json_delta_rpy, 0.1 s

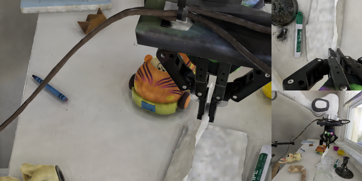R 525 -165 104, -1 -2 -100, -78 62 -1, 9. Camera 315 -473 470, 26 69 -68, 93 -36 0

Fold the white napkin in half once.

{"arm": {"position": {"x": -0.2, "y": -0.3, "z": -0.4}, "grip": 0.00}}
